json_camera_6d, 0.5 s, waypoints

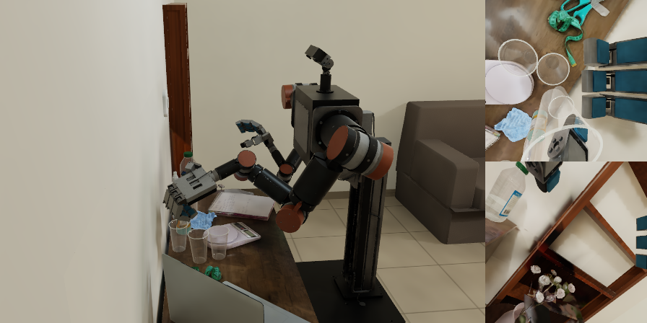R 0 -107 2374, -91 41 4, 12 36 -92, 141, tips -102 -34 150, -164 -201 127, -135 -219 125, -105 -237 123. L -217 159 1635, -2 72 69, -45 61 -65, 1, tips -99 76 128, -80 84 109, -53 97 105, -27 109 94. Camera 936, 0 -94 -34
{"right": {"position": [0.000, -0.107, 2.374], "rotation": [0.391, 0.839, 0.379, 0.117, 0.364, -0.924], "gripper": 0.141, "thumb": [-0.102, -0.034, 0.150], "index": [-0.164, -0.201, 0.127], "middle": [-0.135, -0.219, 0.125], "ring": [-0.105, -0.237, 0.123]}, "left": {"position": [-0.217, 0.159, 1.635], "rotation": [0.892, 0.328, -0.311, -0.452, 0.613, -0.649], "gripper": 0.001, "thumb": [-0.099, 0.076, 0.128], "index": [-0.080, 0.084, 0.109], "middle": [-0.053, 0.097, 0.105], "ring": [-0.027, 0.109, 0.094]}}

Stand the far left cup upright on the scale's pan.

{"right": {"position": [0.000, -0.107, 2.374], "rotation": [0.391, 0.839, 0.379, 0.117, 0.364, -0.924], "gripper": 0.142, "thumb": [-0.102, -0.034, 0.150], "index": [-0.164, -0.201, 0.127], "middle": [-0.135, -0.219, 0.125], "ring": [-0.105, -0.237, 0.123]}, "left": {"position": [-0.148, 0.135, 1.734], "rotation": [0.473, 0.488, -0.733, -0.854, 0.458, -0.247], "gripper": 0.002, "thumb": [-0.099, 0.076, 0.129], "index": [-0.080, 0.084, 0.110], "middle": [-0.053, 0.097, 0.105], "ring": [-0.027, 0.109, 0.094]}}
